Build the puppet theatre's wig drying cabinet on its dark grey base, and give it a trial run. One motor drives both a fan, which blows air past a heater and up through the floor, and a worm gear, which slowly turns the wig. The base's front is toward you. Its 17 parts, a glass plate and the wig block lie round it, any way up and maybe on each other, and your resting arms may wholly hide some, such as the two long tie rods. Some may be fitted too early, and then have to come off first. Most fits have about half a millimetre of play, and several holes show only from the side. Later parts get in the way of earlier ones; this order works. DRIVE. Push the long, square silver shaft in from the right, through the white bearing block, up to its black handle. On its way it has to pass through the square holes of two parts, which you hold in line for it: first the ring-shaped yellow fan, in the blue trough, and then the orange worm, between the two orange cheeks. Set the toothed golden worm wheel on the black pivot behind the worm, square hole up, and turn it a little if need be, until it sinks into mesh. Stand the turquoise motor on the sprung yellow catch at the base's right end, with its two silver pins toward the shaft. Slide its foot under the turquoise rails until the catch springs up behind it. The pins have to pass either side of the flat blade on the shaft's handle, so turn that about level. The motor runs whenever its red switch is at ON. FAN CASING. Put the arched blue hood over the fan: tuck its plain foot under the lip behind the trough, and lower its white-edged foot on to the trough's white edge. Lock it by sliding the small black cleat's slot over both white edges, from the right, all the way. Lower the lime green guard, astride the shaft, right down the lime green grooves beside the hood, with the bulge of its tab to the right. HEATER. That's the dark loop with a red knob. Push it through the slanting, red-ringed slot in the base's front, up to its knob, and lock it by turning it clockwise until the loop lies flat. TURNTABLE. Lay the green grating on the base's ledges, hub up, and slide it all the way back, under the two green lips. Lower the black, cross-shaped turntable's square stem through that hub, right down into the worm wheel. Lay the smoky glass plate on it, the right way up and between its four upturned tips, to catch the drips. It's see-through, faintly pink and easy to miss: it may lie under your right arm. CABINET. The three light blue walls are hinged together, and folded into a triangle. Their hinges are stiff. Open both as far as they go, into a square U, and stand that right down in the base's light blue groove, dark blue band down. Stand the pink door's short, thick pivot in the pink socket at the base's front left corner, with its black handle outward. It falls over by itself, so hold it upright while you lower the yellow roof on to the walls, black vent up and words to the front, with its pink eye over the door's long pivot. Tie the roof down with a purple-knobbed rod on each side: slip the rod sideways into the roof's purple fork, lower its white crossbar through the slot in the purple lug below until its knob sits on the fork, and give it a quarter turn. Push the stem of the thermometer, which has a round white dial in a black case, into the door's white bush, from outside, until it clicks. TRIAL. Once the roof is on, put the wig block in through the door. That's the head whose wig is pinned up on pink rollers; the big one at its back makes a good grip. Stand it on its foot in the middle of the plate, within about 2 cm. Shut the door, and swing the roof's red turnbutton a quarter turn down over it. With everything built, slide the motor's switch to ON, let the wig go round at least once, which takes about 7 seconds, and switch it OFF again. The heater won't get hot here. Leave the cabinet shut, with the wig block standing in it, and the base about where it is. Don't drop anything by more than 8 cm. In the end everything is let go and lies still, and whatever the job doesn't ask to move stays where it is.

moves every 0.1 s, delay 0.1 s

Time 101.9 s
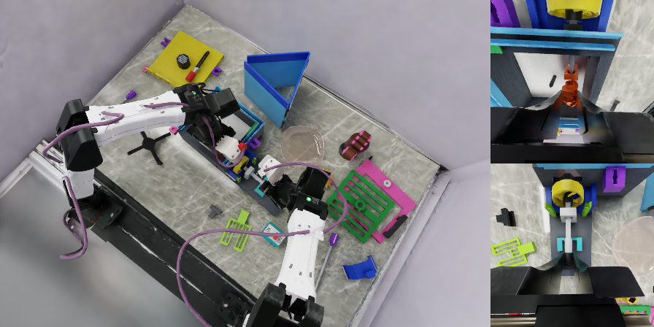C575 R521707281448572545566500575022 L478705318518597486436501424030

L500519499497501500490
L500517499497500501490
L499516499497500501490
L499516499
L499516499
L499516499
L499515499
L499515499
L499515499
L501511498497500499490
L503507497495501497490
L504503496494502495490
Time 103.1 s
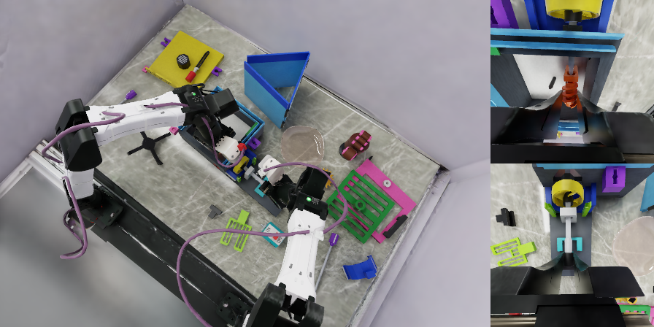C575 R521707281448572545566500575022 L478706318519597485435501424030

L506499494494502493490
L506499494494502493490
L507498494494502493490
L507498494494502493490
L507498493493502492490
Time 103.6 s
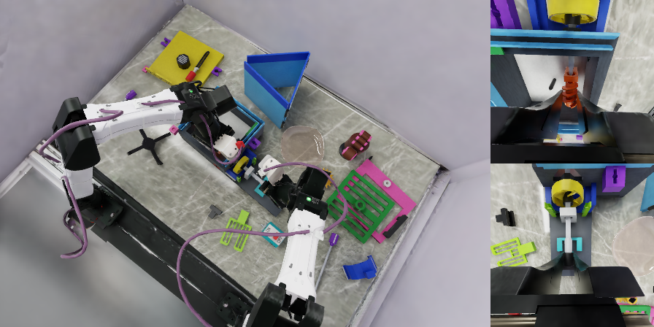C575 R521707281448572545566500575022 L478706318523595480435500424030

L507498493493502491490
L508498493494502491490
L507498494494502491490
L507497495495501491490
L505498496496501493490
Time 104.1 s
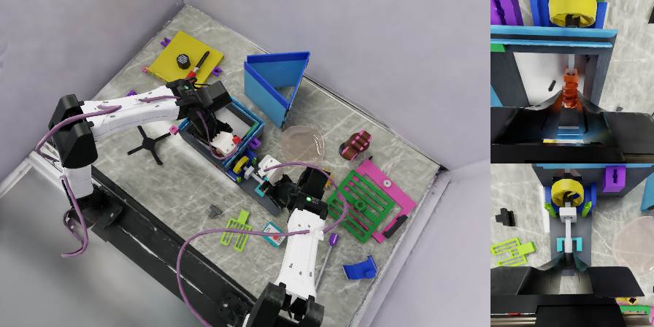C575 R521707281448572545566500575022 L479707318529592474435499424030

L504498497498501495490
L503497498499500497490
L502497499
L503496499
L503495499
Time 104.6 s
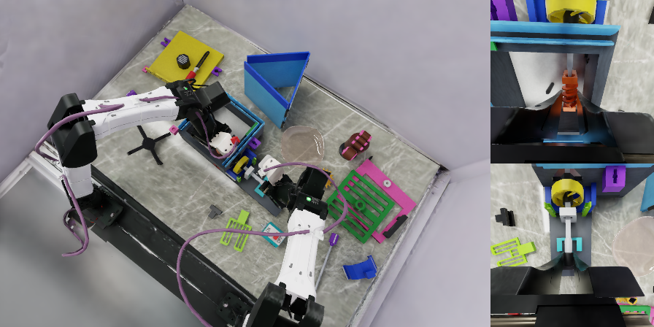C575 R521707281448572545566500575022 L478709318531591472435499424030

L504494498
L504493498
L504493498
L504493498
L503494499
L503494499
L503494499
L503494498
L503494499
L503494499
L503494500
L503495499
L503495500
L502495500
hold
L501504499
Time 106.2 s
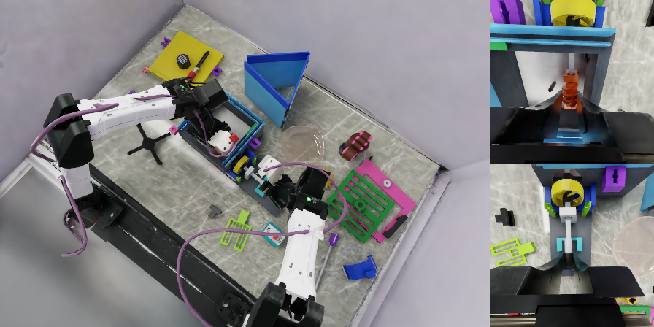C575 R521707281448572545566500575022 L479707318534590472435501424030

L500505499
L500505499
L500505499
L500505499
L500505499
L500505499
L500505500
L498507499
L496509498500500502490
L496511498
L496513498
L497511499
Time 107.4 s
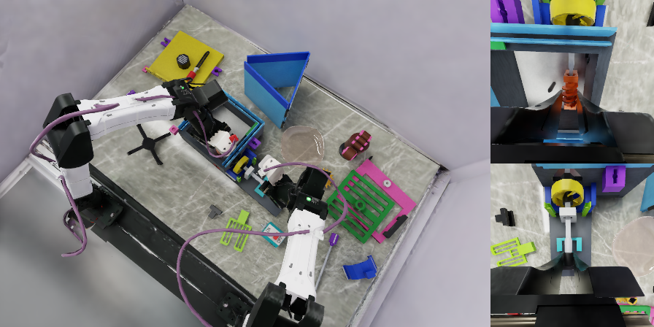C575 R521707281448572545566500575022 L478708318534590472435501424030

L497509499
L497507499
L497507499
L497507499
L497506499
L497506499
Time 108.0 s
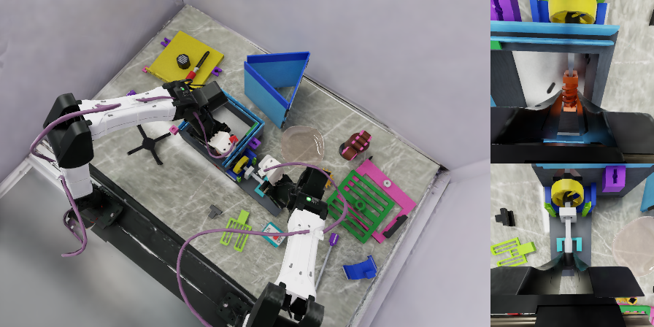C575 R521707281448572545566500575022 L478709318534590472435501424030

L497503499
L497501500
L497501500
R498498502501499501490 L497501500
R495497505502499502490 L497501500
R492496508503498502490 L497501501
R489496511503499501490 L497501500
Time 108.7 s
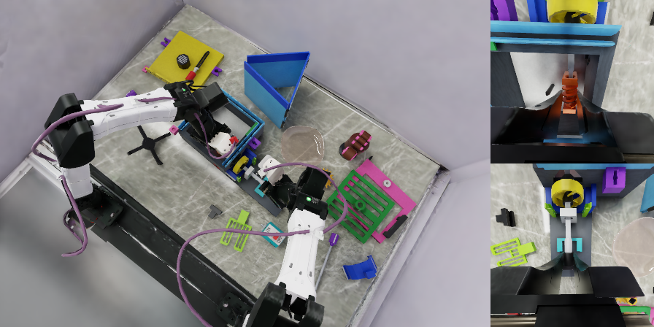C575 R521707281447572545565500576022 L479710317534590471435500424030

R486496513503499501490 L497501500
R484496514 L497501500
R484497513 L497501500
R485497513
R486497512
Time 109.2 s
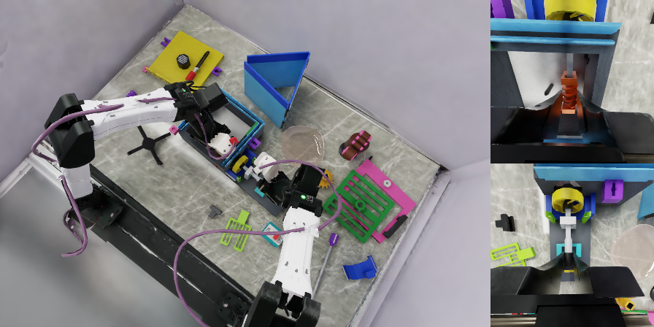C575 R519707283447571546565498576022 L478710317533590472435500424030

R486497513
R487496512
R486496513
R485495514
R485495515
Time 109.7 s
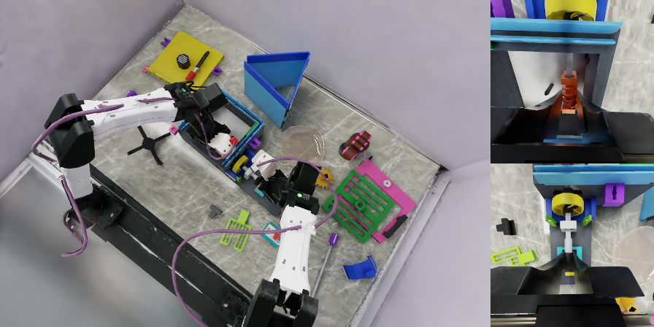C575 R517707285447571546566499575022 L478710317533590472435500424030

R485495514502498501490
R485495514503498502490
R485495514503498502490
R485494514503497502490
R485494514503497502490
R485494514503497502490
R485495514503498502490
R485494514503498502490 L499498501
R485493514503497502490 L498496502
R485493514503497502490 L499496502
R485493514503498502490 L499496503
R485493514503498502490 L500496503
R485493514503497502490 L500496503
R485493514503497502490 L499496503
R485493514503498502490 L500496503
R486493513503498502490 L499497502
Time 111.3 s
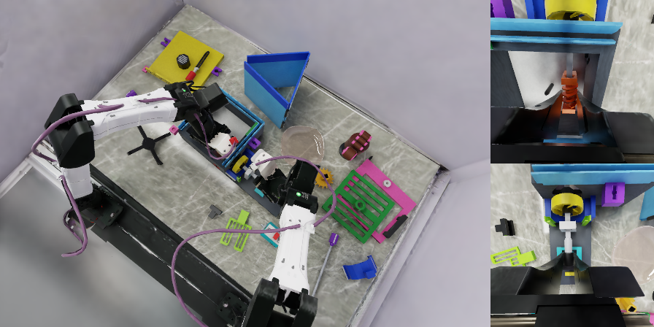C575 R517707285448572546566499575022 L478710318533590472435500424030

R486493512503498502490 L499497502
R488493511503498502490 L499497502
R491494509502498502490 L499498502
R495494505502499502490 L500498501
R498494503
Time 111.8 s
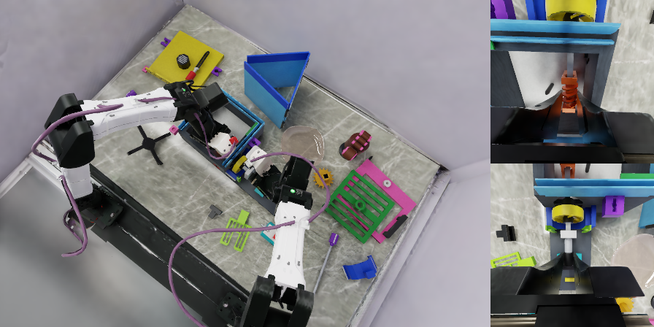C575 R513707288447572546565499576022 L478710317533590472435500424030

R499495502
R500495502
R499495502
R499495502
R500495502
R500495502
R500496502
R500496501
R499496501
R499496501
R500496501
R500496501 L500499500500500500514
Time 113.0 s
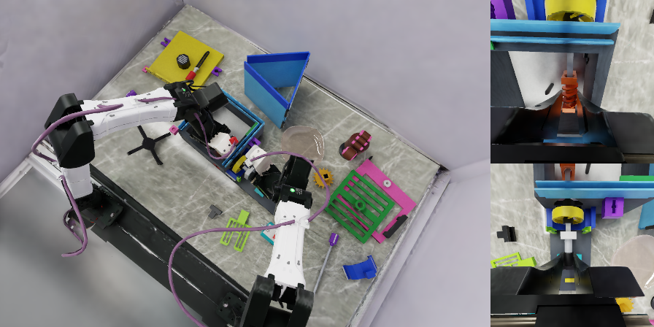C575 R513707288447572546565499576022 L478710317533590472434500424030

R499497501 L500499500500500500505
R499497501
R499497501 L499501499
R500498501
hold
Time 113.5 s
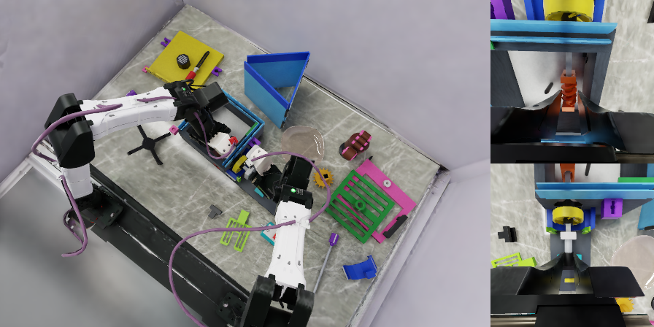C575 R513707288446571546565499576022 L478709317532590471434499425034

L498490503
L495479504
L492467507
L491457509
L481450512
L472445512
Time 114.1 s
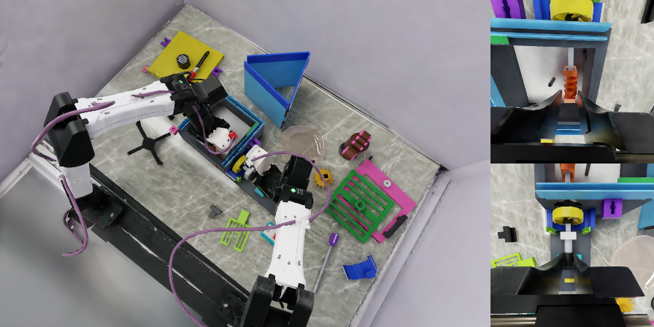C575 R513707288446571546565499576022 L477703319531591471435498424034

L460445512
L453447513
L457456509
L462463505499503499500
L477476499499504499500
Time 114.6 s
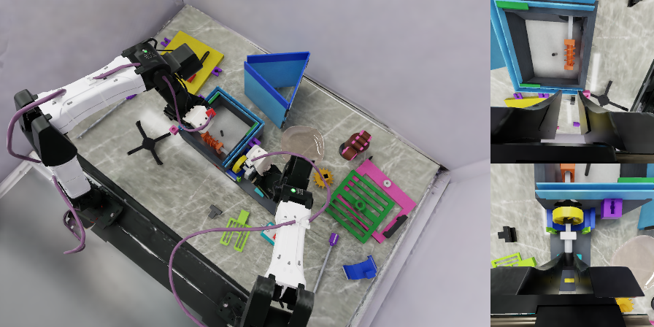C575 R513707288446571546565499576022 L464687327533591474437500422034

L488485495499504498500
L496490494499503498500
L500492495499502497500
L500492496500502497500
L501491497500502497500
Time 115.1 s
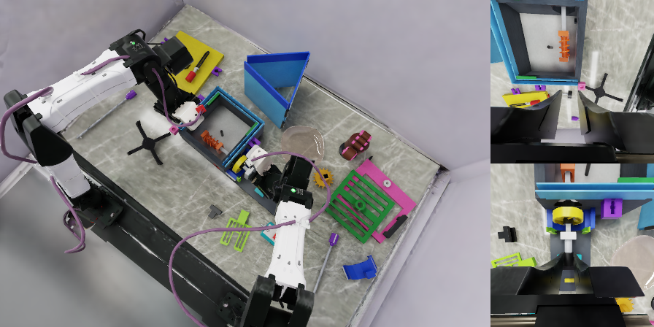C575 R513707288446571546565499576022 L458683327530591472435498424034

L501492498500501497500
L501493498
L501496499
hold
hold
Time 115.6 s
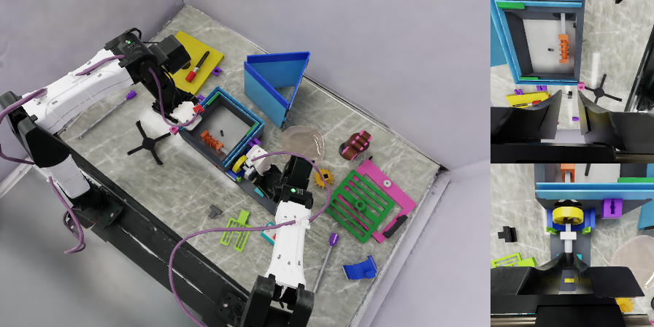C575 R513707288446571546565499576022 L459681326532590472434500425034

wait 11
R498499502
R497500503
R494498506
R491497508502499500490
R487497511
R484496514
R481496517
R479495519503498501490
R478495520504498501490
R476494522505497503490
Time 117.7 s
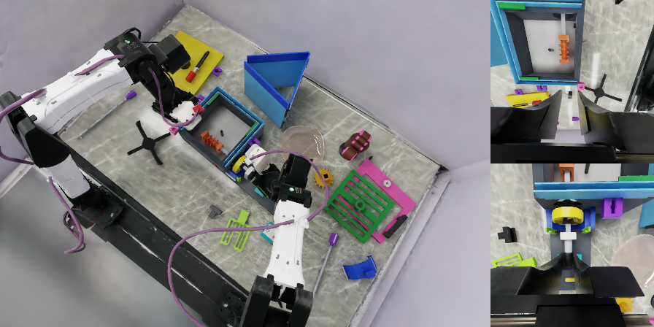C575 R513707288448573545566500575022 L459681326533590472434500425034

R474493523506496504490
R472491525507496504490
R470490527508495505490
R469490527508495505490
R470490527509495506490
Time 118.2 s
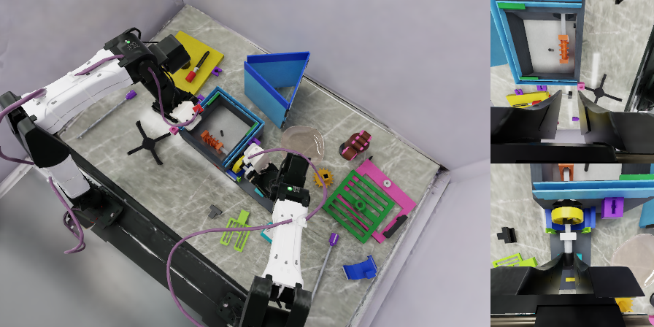C575 R513707288450574545566500575022 L459681326533590472434500425034

R470490527509495506490
R470490527509495507490
R470490527509495507490
R470490527509495507490
R470490527509495507490
R470490527509495507490
R470490527509495507490
R474491523508495506490
R479493519507496506490
R483495516506496505490
R487496512505497505490
R490498509505497504490
R492499507504498504490
R494499505503498504490
R494500505503498504490
R496500503503498504490
R498501502502499503490
R500502500502499503490
R502503498501499503490
R502503498501499503490
R502503498501500503490
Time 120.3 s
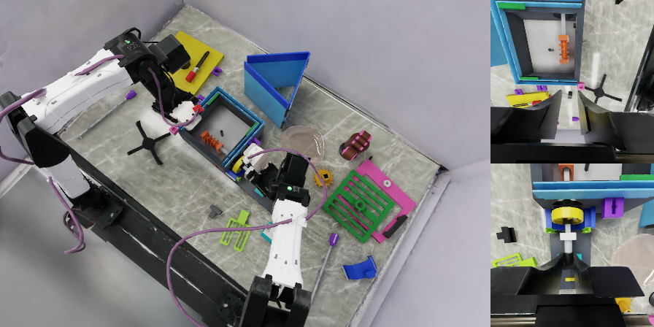C575 R513707288450574545566499575022 L459681326533590472434500425034

R501503498
R501503498
R501503498
R501503498
R501503498
R500504499
R500504499
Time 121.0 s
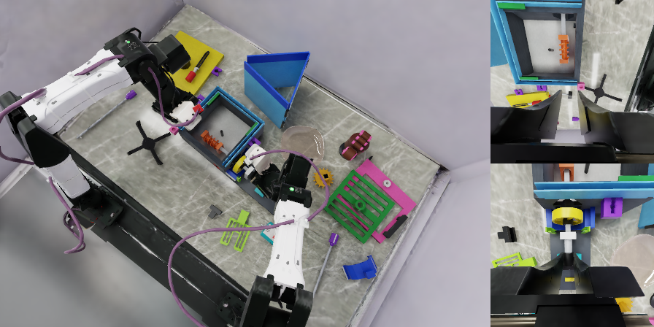C575 R513706288448572545566500576022 L459681326533590472434500425034

R500504499
R500504499
R500503499
R501504499
R501504499
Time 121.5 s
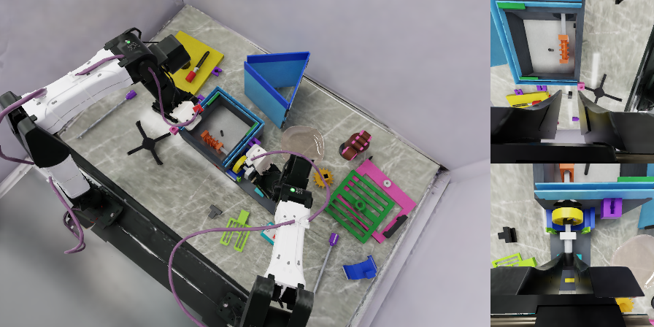C575 R513707288447571546565500576022 L459681326533590472434500425034

R501504498
R501504498
R501505498
R501505498
R501505498
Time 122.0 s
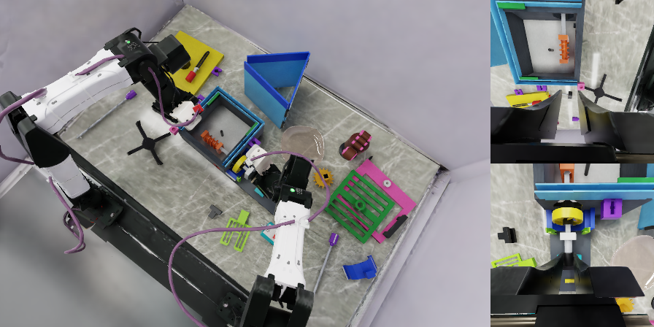C575 R513707288447571546565500576022 L459681326533590472434500425034

R501505498
R502505498
R502505498
R502505498
R501505498
R501505498
R501505498
R502504498
R502504498
R502504498
R502504498
R502504498
R502504498
R502504498
R502504498
R502504498
R502504498
R502503498
R502503498
R501503498
R501503498
R501503498
R502503498
R501503498
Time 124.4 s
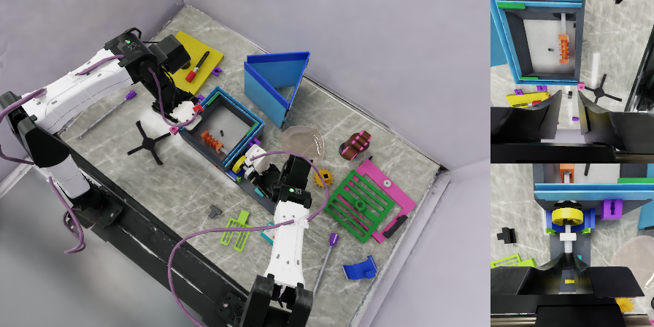C575 R513707288447571546565499576022 L459681326533590472434500425034

R501502498
R501502498
R498502501500500500490
R495501503
R492500506
R489500508
R488499510
R486499512
R485499513
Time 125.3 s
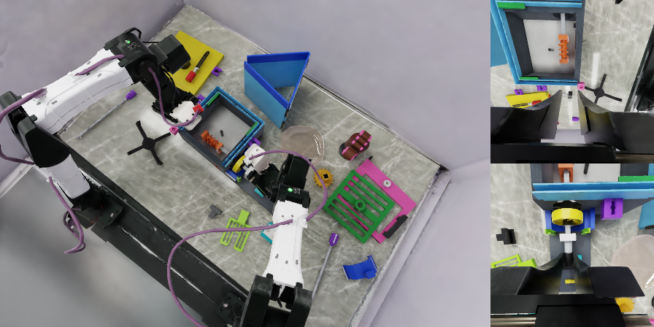C575 R513707289449572546566499575022 L459681326533590472434500425034

R483498514502497502490
R481498516503497503490
R479497518504497504490
R483497515503497504490
R488497510502498504490
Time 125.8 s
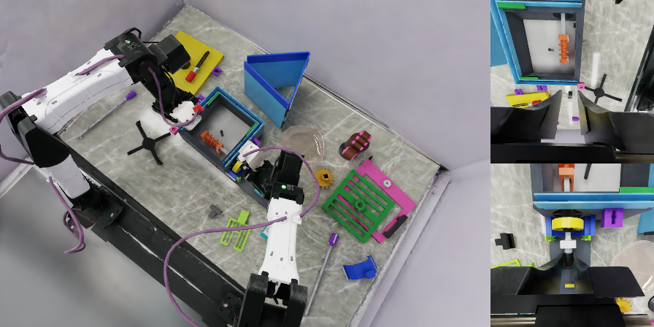C575 R510707291450573546566497575022 L459681326533590472434500425034

R490497508502498504490
R490497508502498504490
R490497508502498504490
R490497508502498504490
R491497508502498504490
R492497507502498504490
R492497507502498504490
R491497508502498504490
R490496508502498504490
R490495509502498504490
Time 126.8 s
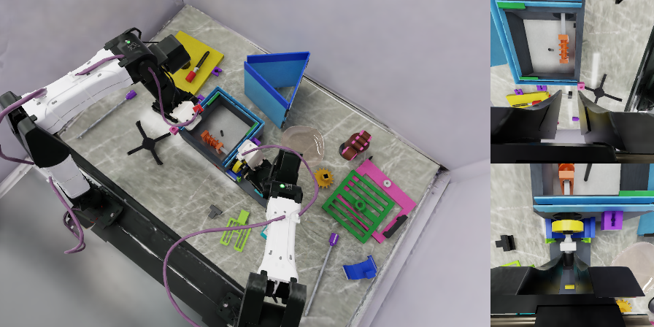C575 R509707292450573546566498575022 L459681326533590472434500425034

R490495508502498504490
R492495507502498504490
R493495506502498504490
R493495506502498503490
R493495506502498503490
R494495506502498503490
R494495505502498503490
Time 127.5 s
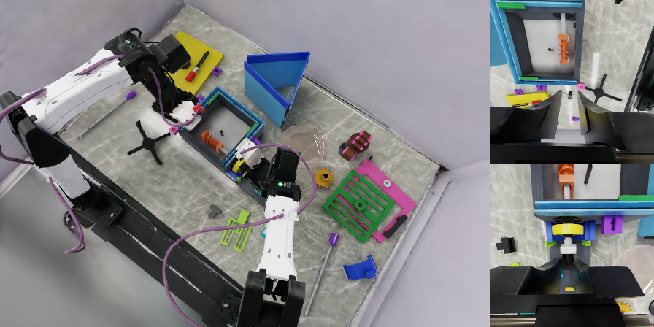C575 R508707293449573546566498575022 L459681326533590472434500425034

R494495505502498503490
R494496505503498503490
R494495505503498503490
R497498503501499501524
R500500501500500500524
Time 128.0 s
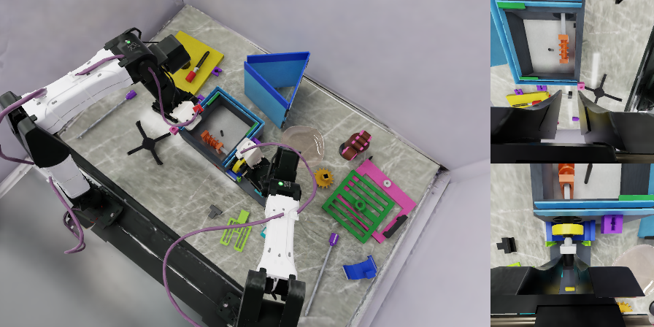C575 R508707293449573545566499575023 L459681326533590472434500425034

R501500500500500500521
R503496503
R505494503
R506494503
R505494503
R505494503
R510484499
R514474495
R518465491
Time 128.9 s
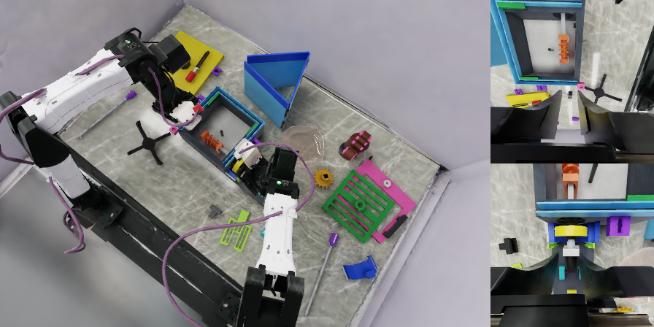C575 R506708292448573543565501576045 L459681326533590472434500425034

R519459488
R517464490503501498500
R512474493503500498500
R507485494502500498500
R507491495
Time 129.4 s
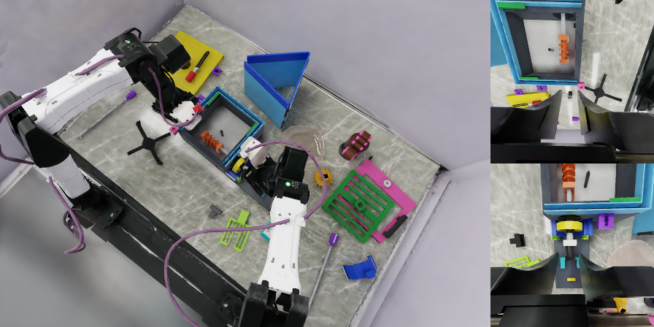C575 R510700290447573544566502575045 L459681326533590472434500425034

R507491497502500497500
R508491498502500497500
R507491499503500497500
R506491500503500498500
R505494501
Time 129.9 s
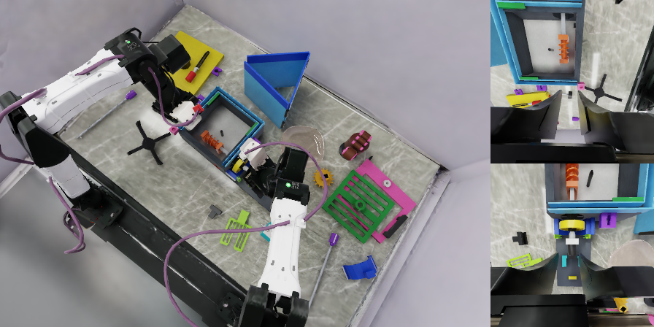C575 R510699289447573543565502576045 L459681326533590472434500425034

R504498501
R502502501
R501503501
R501503501
R501503501
R501502501
R501502501
R501503500
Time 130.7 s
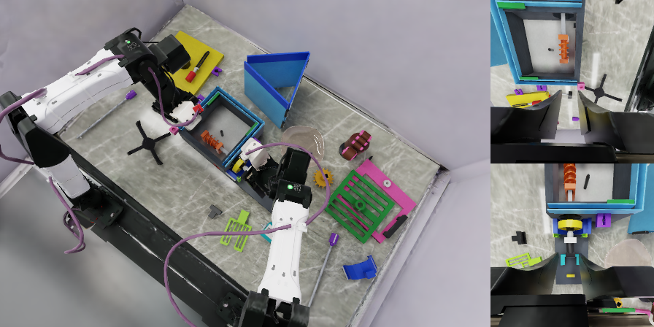C575 R511697289448572545565499576045 L459681326533590472434500425034

R500504500
R500504499
R500503499
R500503499
R500503499
R500503499
R500503499
R500503499
R513503499498504500525 L487493502500497500500
R527504499497508499525 L474486504501493500500
R541504498497512499518 L462480506501490500500
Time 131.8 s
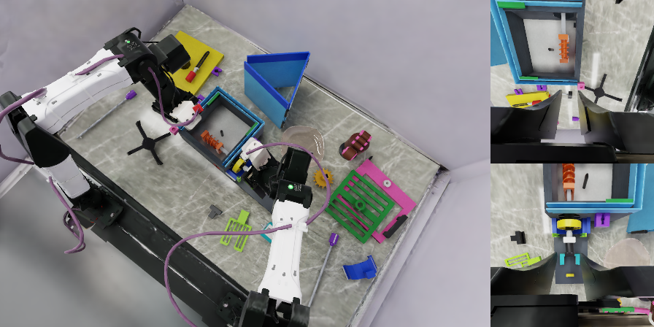C575 R512697289449573546566499575060 L458681327533590472435500424034

R547502498497513498500 L454474502501488500500
R547499499497513498500 L451471499501488500500
R530497500498509499500 L464480494500492501500
R530498500497509499500 L470486493499493502500
R532500498497510500500 L475491492499494502500
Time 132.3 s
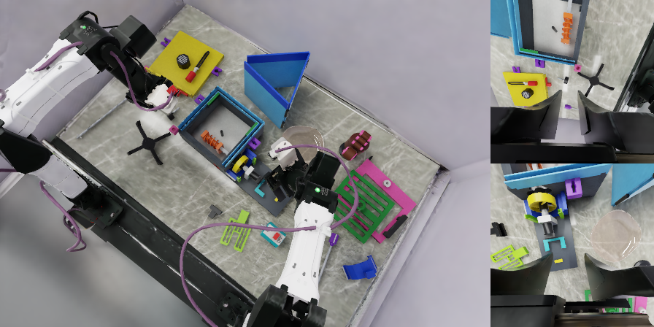C575 R530699288459575552577499564069 L444672332539590480447504415034

R540500498496512500500 L472491494498494502500
R532500498497510500500 L476491494499495502500
R534499497497511500500 L483493494499497501500
R533499497497511500500 L491496492
R539499498496512500500 L494497492
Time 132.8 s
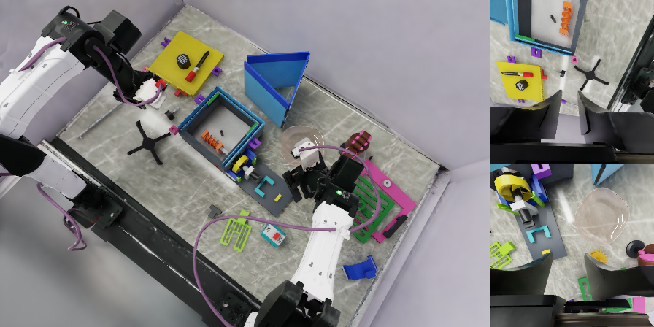C575 R544699288466577554585499553069 L438670332539590482452503412034

R530499499497509500500 L495497492
R531500497497510500500 L495497493
R525500497497509500500 L496498493
R525499498497509500500 L497499495
R523498500497508500500 L499500497
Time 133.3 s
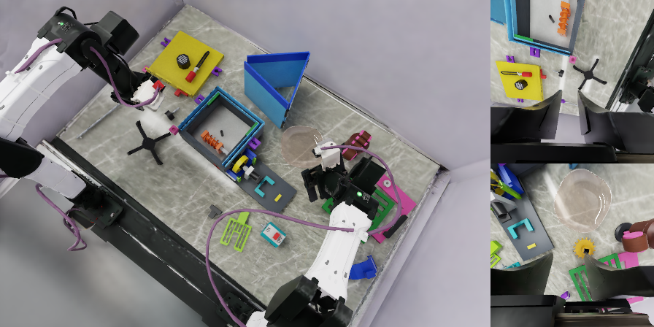C575 R557700287474579556590499543069 L437669331539590481452502412034

R518498499497507501500
R515499498498506501500
R511499497498505501500
R509499498498504501500
R509498499498504501500
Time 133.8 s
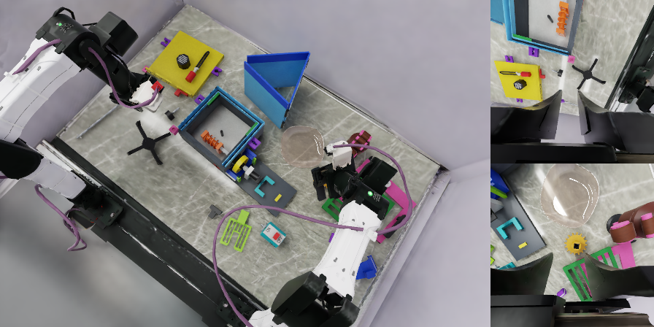C575 R563700287478580556593500537069 L437669330539590481452502412034

R510498500499504500500
R510498499499504500500
R508498499499504500500
R506498500
R503498501
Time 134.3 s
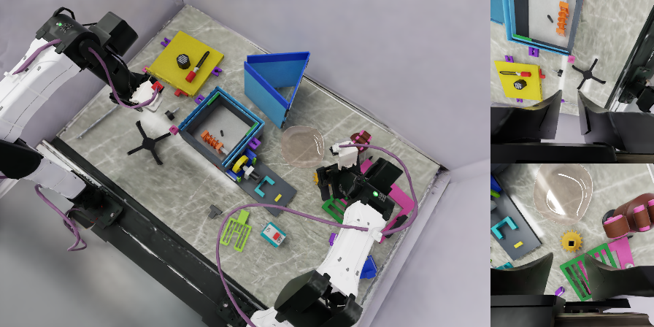C575 R567700286481580556594500533069 L437669330539590481452502412034

R501498501
R501498501
R500498501
hold
hold
